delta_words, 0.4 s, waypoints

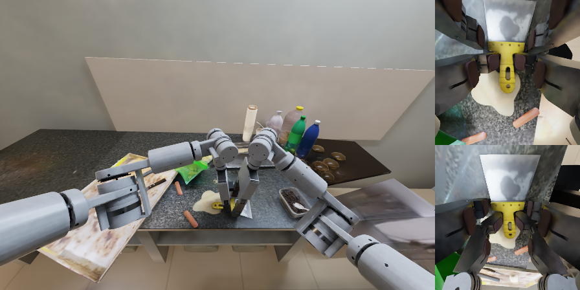R 118 730 450, -17 99 0, -7 -2 -100, 101. L 83 740 447, 18 98 0, 0 0 -100, 26. Base. Camera 760, 2 60 80, 100 -4 0

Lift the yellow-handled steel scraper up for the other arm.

R left 4 down 8 near 1 tipleft 1 close 1 L left 2 down 1 tipaway 0 close 1 B500500499
